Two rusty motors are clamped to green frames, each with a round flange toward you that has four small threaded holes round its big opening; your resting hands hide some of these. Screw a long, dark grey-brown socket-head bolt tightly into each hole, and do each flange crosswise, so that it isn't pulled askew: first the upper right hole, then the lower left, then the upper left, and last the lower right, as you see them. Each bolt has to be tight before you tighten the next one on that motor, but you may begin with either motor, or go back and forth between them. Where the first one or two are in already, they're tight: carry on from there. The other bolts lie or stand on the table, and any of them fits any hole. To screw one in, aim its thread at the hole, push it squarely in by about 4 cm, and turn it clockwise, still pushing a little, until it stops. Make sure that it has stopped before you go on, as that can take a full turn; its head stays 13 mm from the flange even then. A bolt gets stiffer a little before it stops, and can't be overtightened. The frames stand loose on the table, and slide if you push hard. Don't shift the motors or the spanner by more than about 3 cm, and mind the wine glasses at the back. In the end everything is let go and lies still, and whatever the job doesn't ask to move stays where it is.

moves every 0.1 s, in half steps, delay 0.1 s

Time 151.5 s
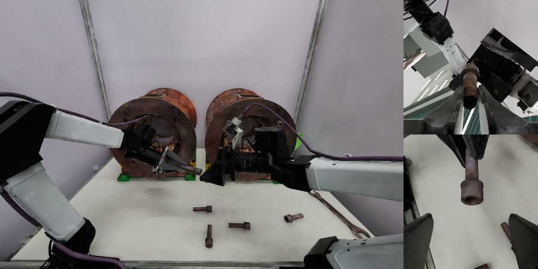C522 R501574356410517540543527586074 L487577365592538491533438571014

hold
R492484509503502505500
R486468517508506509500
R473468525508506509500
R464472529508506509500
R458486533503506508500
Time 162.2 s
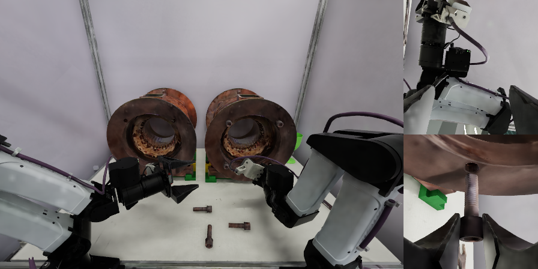C522 R571598390520507598540409498021 L494575356582501557486404523073

R496492517496506502490
R494486516
R493486515
R492488512
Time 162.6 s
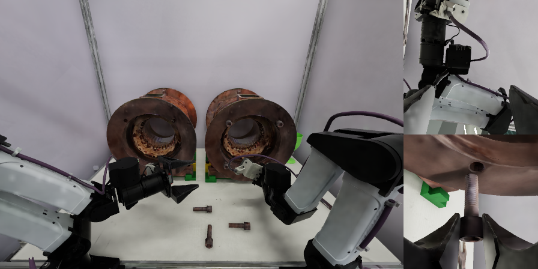C522 R572599391522510597539408500021 L494575356582501557486404523073

R494486510
R492486512
R494486510
R494486510
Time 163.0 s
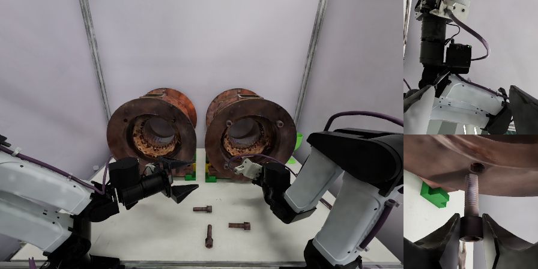C522 R572599392522510597539408500021 L494575356582501557485404523073

R496492505
R497496500
hold
R500496500
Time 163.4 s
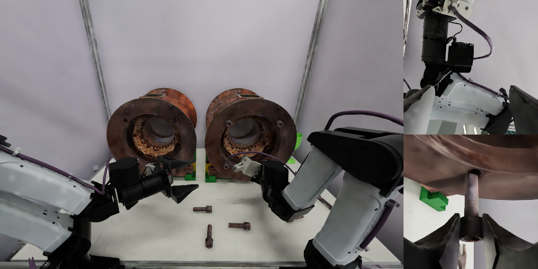C522 R571598393523510597540409500021 L494575356582501557485404523073

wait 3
R500498500501500496490
R499496502500500494490
R500496503500500494490
R499496504500500494490
R499496504
R499498504
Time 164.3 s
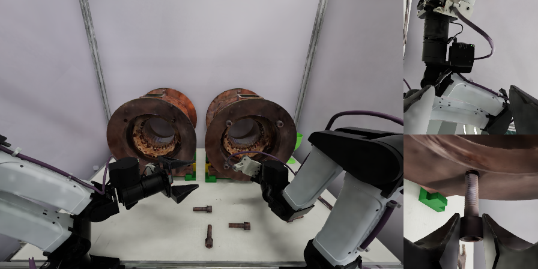C522 R571597393523509597541409499021 L494575356582501557485404523073

R499500504
R500500503
R500502503
R500504503
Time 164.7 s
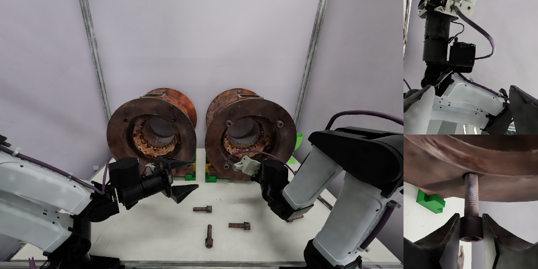C522 R571597393523508597540408499021 L494575356582501557485404523073

R500504506
R500504506
R501502508
R502502510
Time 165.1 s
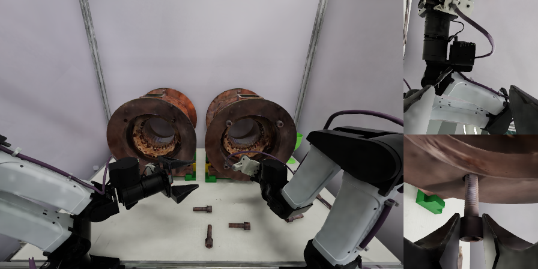C522 R571597394523509597538408500021 L494575356582501557485404523073

R502502513
R502500515
R504500517502500504490
R503500518503498505490
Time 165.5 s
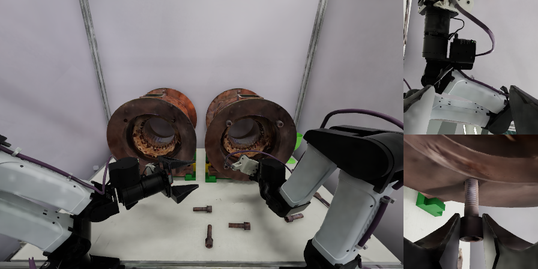C522 R570597395523509597538407500021 L494575356582501557485404523073

R504502520503498505490
R503502521503498505490
R501500520503498505490
R500498521503498505490
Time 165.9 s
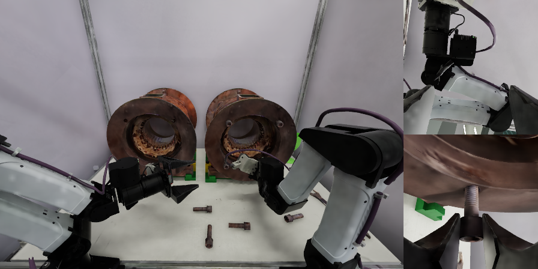C522 R571598398524509597538407499021 L494575356582501557485404523073

R503498521
R503500518
R503502518
R501502520
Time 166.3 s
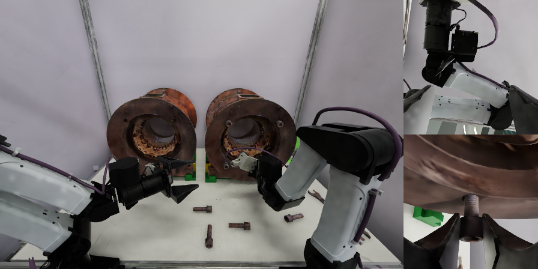C522 R571597400524509597538408499021 L494575356582501557485404523073

R500502518
R501500520
R500500521502496504490
R500500521502496504490
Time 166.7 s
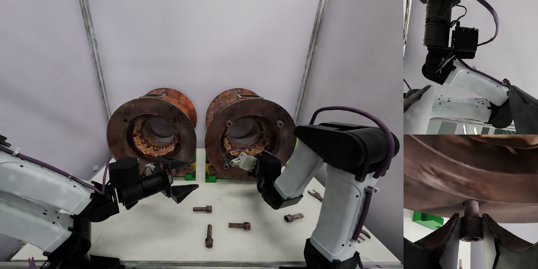C522 R571598402525509596538408498021 L494575356582501557485404523073

R500500500500500500490
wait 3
R498506506499494520490
R492512512497490537490
R492510509498490570490
R489510509498490597490
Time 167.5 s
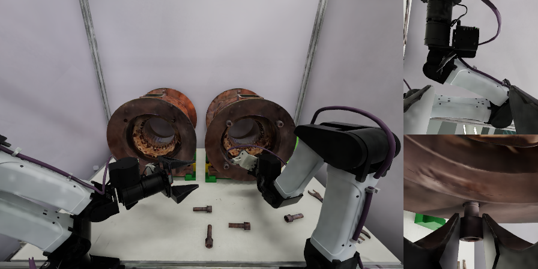C522 R571597402525510596544410498021 L494575356582501557485404523073

R488506511498490615490
R488502511499492626490
R488498511500492625490
R488494511503494622490
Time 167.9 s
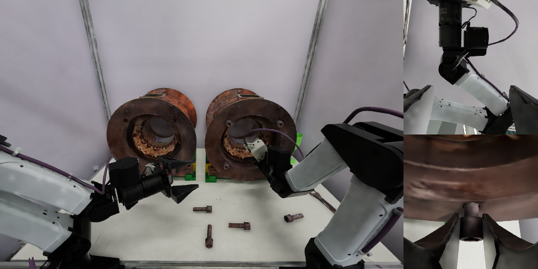C522 R572596403517518597581441497021 L494575356582501557485404523073

R488490508504494615490
R491486508505494610490
R489490504506494609490
R489494501506494609490
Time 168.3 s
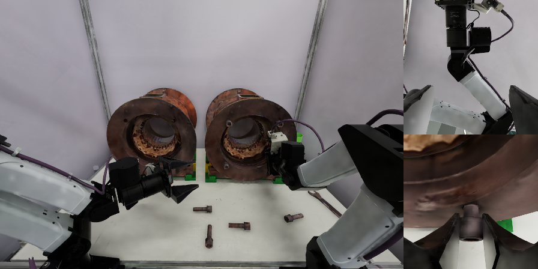C522 R573595403507522597599488496021 L494575356582501557485404523073

R489490501506494612490
R489486501508494613490
R492484501508494619490
R494482500510494623490
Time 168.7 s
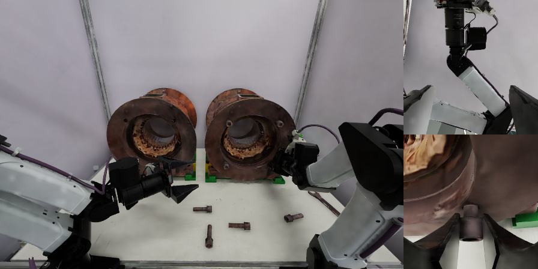C522 R575595403496522597593537495021 L494575356582501557485404523073

R494482500511496621490
R497482500511498618490
R498486499510500607490
R500500500500500500490
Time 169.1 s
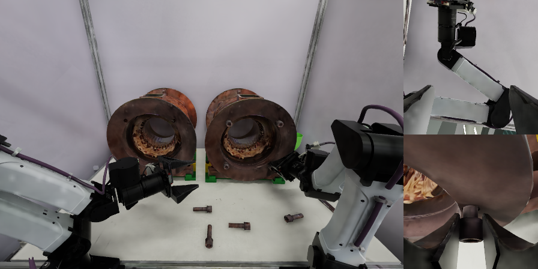C522 R576596404485515598560580497022 L494575356582501557485404523073

R500500500500500500490
R500500497496502489490
hold
R501494496500502524490
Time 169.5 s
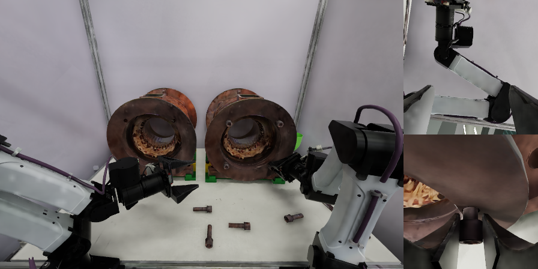C522 R577596404485514598556583497021 L494575356582501557485404523073

R501486493503504545490
R502488491505502568490
R501488490506500582490
R500500500500500500490
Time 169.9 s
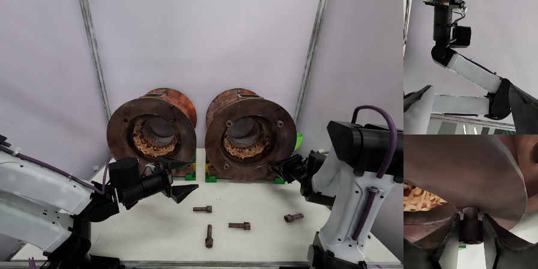C522 R577596404484511598543590497021 L494575356582501557485404523073

R500500500500500500490
R504500498498502490490
R504502498
hold
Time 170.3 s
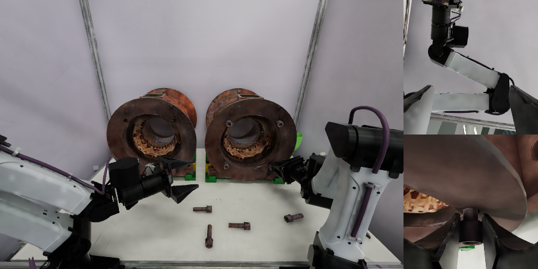C522 R577596404483510598539592497021 L494575356582501557485404523073

hold
R503502500500502516490
R504504501501502533490
R504504501502502544490
R504504501501502548490
R506504500498504538490
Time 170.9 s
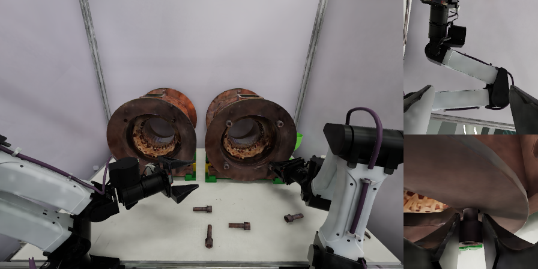C522 R577596404481507598530595499021 L494575356582501557485404523073

R506504500496506529490
R506502500496506520540
R506502500497506516540
R504504498497506513540
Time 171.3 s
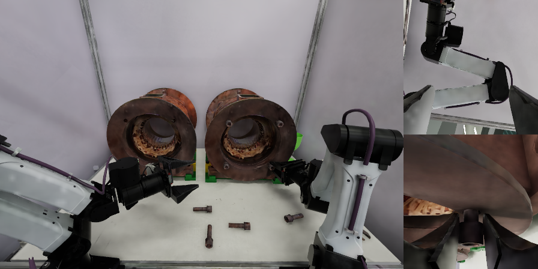C522 R578596404481504598520598500040 L494575356582501557485404523073

R501512496494502510517
R498518496492500506513
R497520495492500506508
R497524495492500503500
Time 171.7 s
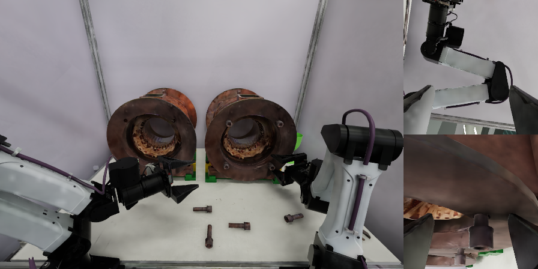C522 R578594405483501599517599502073 L494575356582501557485404523073

R497524495490500502500
R497524495490500502500
R497524482491500495500
R496522468491500489500
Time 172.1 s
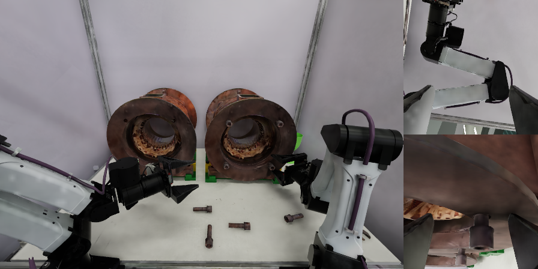C522 R578594405483501599516599502073 L494575356582501557485404523073

R507528434485502481500
R517526404483502474500
R538526390473504476500
R543538386461504484500
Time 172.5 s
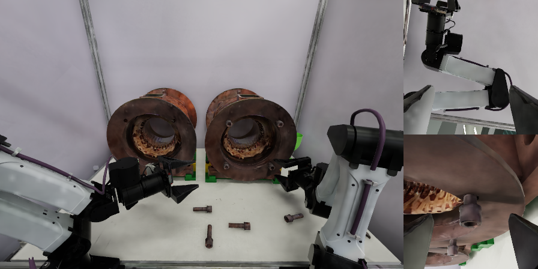C522 R581595396488507599522598496074 L494575356582501557485404523073

R528560397440502496470
R510584403424502508470
R492602406406502516478
R488604407394504519500
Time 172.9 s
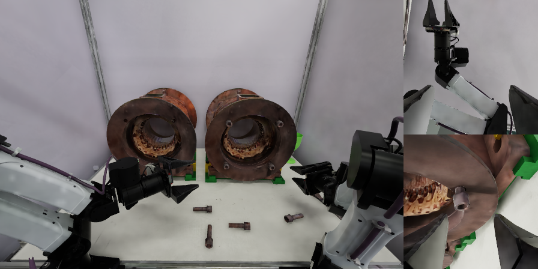C522 R590595384498522597528594479045 L494575356582501557485404523073

R489602403378504518500
R488598392364506517500
R480598382349500515500
R470600370338494516500
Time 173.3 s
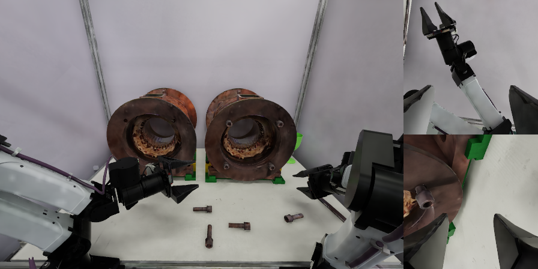C522 R594601380501557582522580444044 L494575356582501557485404523073

R454600364334484520500
R450590356338478521500
R452566363367478519500
R457538373398480517500
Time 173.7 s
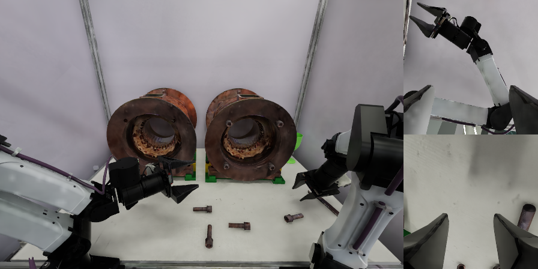C522 R593614373494595530521531407044 L494575356582501557485404523073

R461512395433486513500
R469496423457488510500
R472492441471490509500
R475490452478492510500
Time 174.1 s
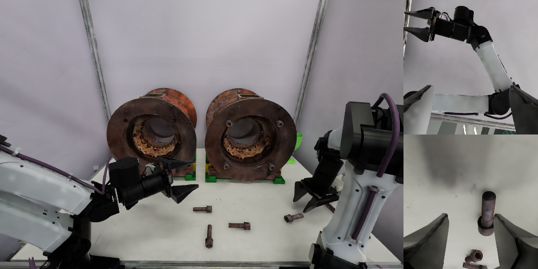C522 R591618365491600503524505403044 L494575356582501557485404523073

R477492459481492510500
R476492461484492510500
R478494465484492510500
R481494470488494508500
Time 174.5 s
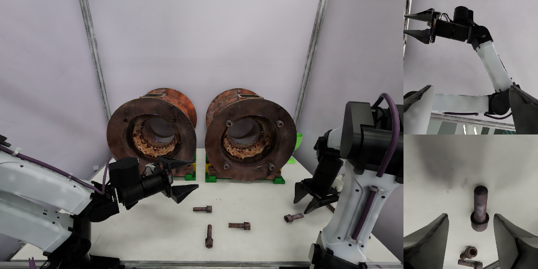C522 R590617362490599499526502403044 L494575356582501557485404523073

R486496477489498506500
R491498486493500505500
R495498493
hold
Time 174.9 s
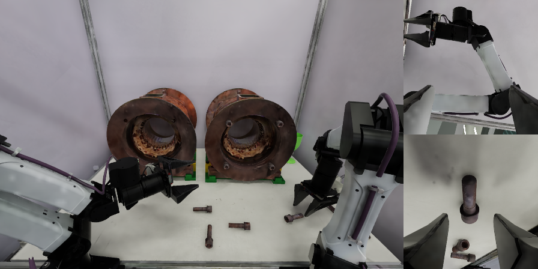C522 R588617359487599494528498404044 L494575356582501557485404523073

hold
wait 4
R502514504503502497500
R505528507502502494500
R506542508504504493500
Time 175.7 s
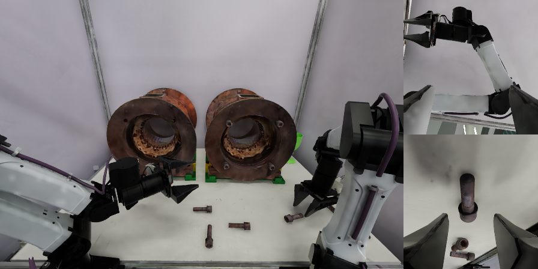C522 R588617359487599494528498404044 L494575356582501557485404523073

R505556504502504494500
R501558498
R498554499500502497500
R498542499
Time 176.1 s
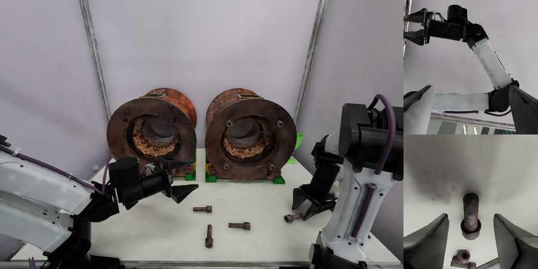C522 R588623360488599495528498404044 L494575356582501557485404523073

R497534497501502498500
R500518497
R501508498
R501506498
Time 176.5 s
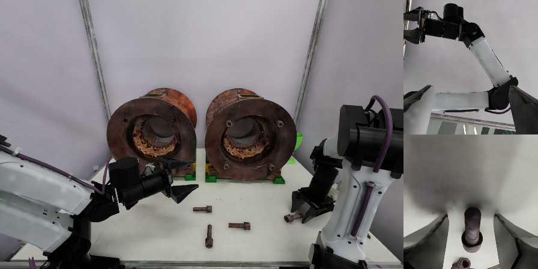C522 R588626360488599495528499404044 L494575356582501557485404523073

R501506498
R501506498
R501508498
R500508497
R501506498
R501506498500502500460
R501506498500502500460
R501504498500502500470
R501504498500502500488
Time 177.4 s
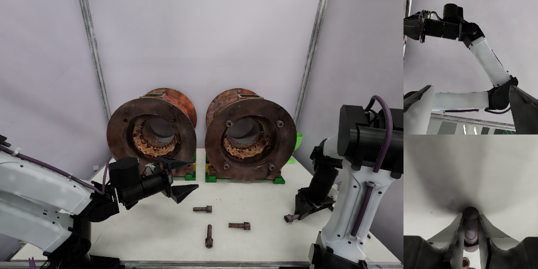C522 R588626360488599494528498404013 L494575356582501557485404523073

R501504498500502500488
R501504498500502500488
R501504498
R500504497
R498504499
R498504499
R500504497
R501504498
R500504497
R498504499
R498490499
R501476498
R483448501505500497490
R468420507515498492490
R427396511532492488490
R389382512544486486490
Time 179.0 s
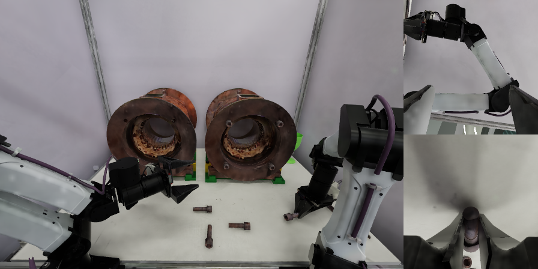C522 R587622361491600498528501404013 L494575356582501557485404523073

R356388507553484491490
R346400507556486496490
R348410511560490507490
R353412520563492513490
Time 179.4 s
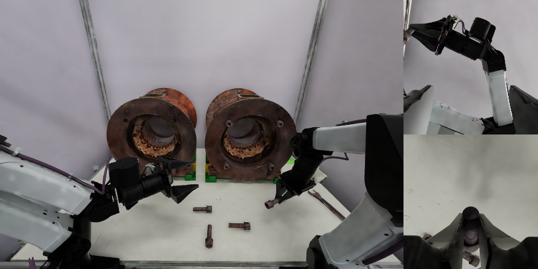C522 R565606362496597525542524412013 L494575356582501557485404523073

R355406533567492524490
R353400542570490532490
R352394546570488545490
R347388548570486553490
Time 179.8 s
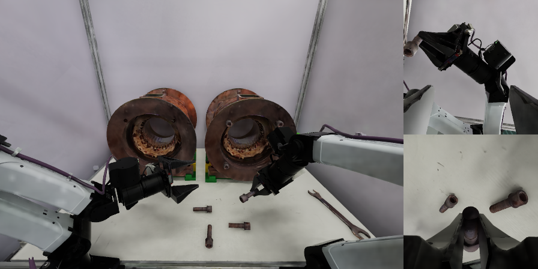C522 R542597362483586549548550428013 L494575356582501557485404523073

R348380550565484562490
R346372552563480568490
R370374549554482563490
R394382543546484556490
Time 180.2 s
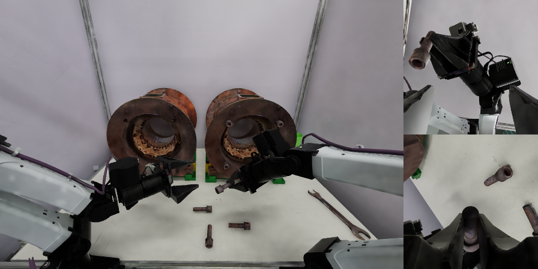C522 R521589365461567563540574446013 L494575356582501557485404523073

R427400529537488543490
R452414519531490532490
R467426511524492524490
R474434509521494518490
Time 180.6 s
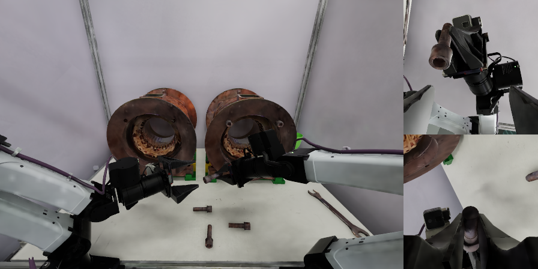C522 R513584368451555568531584455013 L494575356582501557485404523073

R476440506518494516490
R478442504517494514490
R480446504517494514490
R485452505514496512490
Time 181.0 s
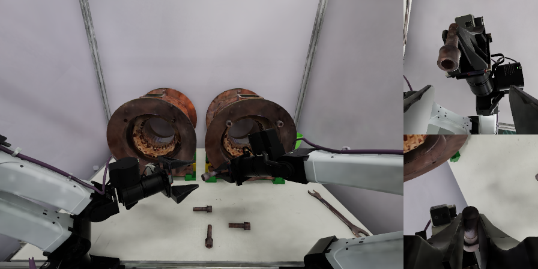C522 R512582369449551569529586457013 L494575356582501557485404523073

R490460505511496509490
R495468503508498507490
R497476503505500504490
R500482503
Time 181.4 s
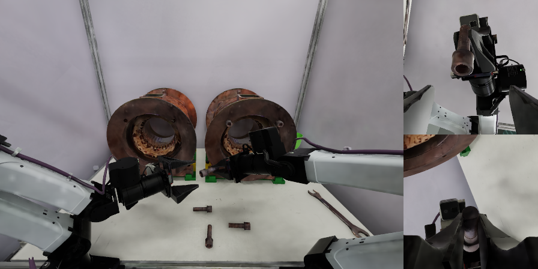C522 R510578369445547570526588461013 L494575356582501557485404523073

R500490503
hold
R503506500
R503506500
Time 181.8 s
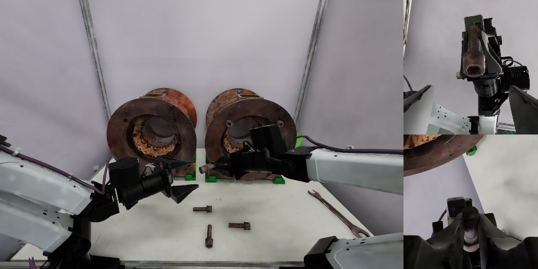C522 R510575369445545570525589463013 L494575356582501557485404523073

R503506500
R503506500
R503506500
R503506500
R503506500
R501506498
R501506498
R501506498
R500504500
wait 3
L506480502502502494500
L513462506508504488500
L525462514508506488500
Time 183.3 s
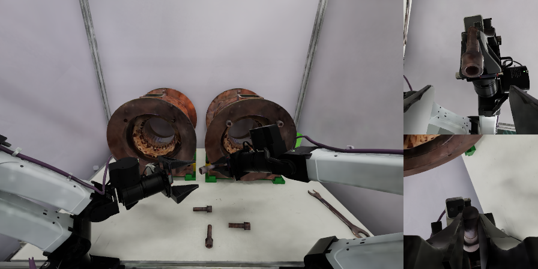C522 R510576369445545570525589462013 L494575357582501557485404523073

L535460517509508487500
L538464523509508487500
L540466521508508488500
L531468516508508488500
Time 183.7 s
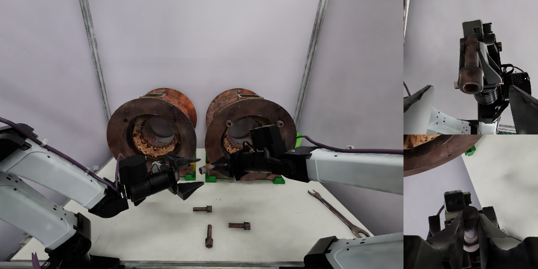C522 R510576369445545570525589462013 L498575360583500556485404523073

L525468511506508490500
L511484502502504494500
L503504500500502500500
L500504497
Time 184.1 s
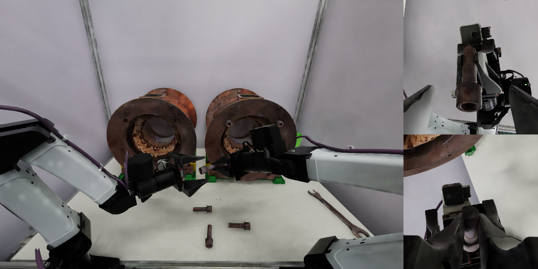C522 R510576369445545570525589462013 L501575362584499555484404522073

hold
L501502496
L501502496
L500500497500502500460
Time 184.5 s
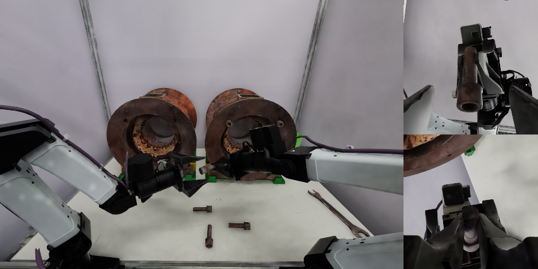C522 R510576369445545570525589462013 L501575362584499555484404522073

L498500499500502500460
L500500497500502500460
L501500496500502500464
L500500497500502500469
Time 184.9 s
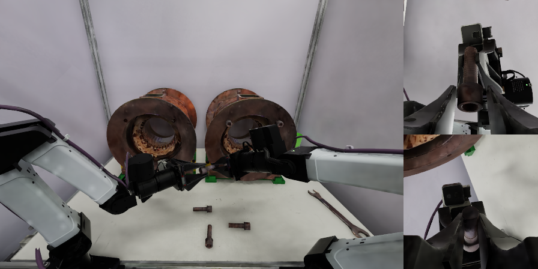C522 R510576369445545570525589462013 L502575362584499555484404522026

L500500497500502500479
L500500497500502500479
L500500497500502500479
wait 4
R500500500502498501538
R500500500502498501538
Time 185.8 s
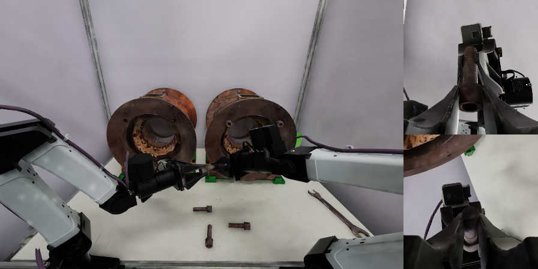C522 R510576369445545570525589462015 L502575362584499554485404523022

R501500498501498498533
R504506498 L500492503
R504510498 L500488506
R505510497 L500488506501496496490
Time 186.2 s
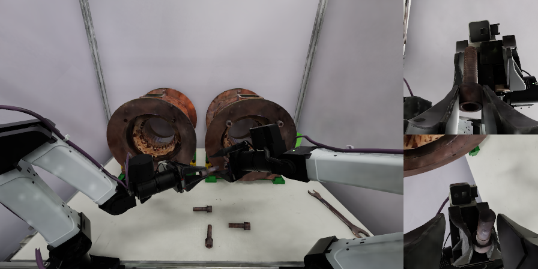C522 R510574370445543571524590464050 L502577361585501553487404524022

R505512497 L500488506501496496490
R512508492 L499488507503496497490
R519504490 L499488507
R534504476494496492500 L495488503
R543504466491492486500 L493490499
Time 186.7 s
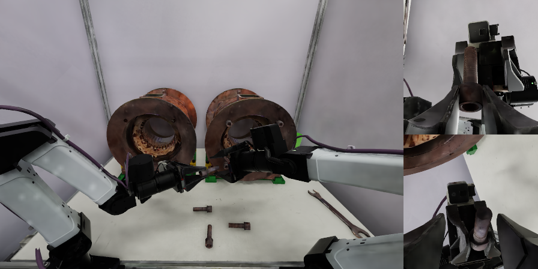C522 R511575369444544570525590463050 L502577361585501553486404524022

R536532441479476466500 L485490493
R524562420468462446500 L479494487
R507604400454444425494 L466490497498488499490
R500640384444432412494 L454490510496476502490
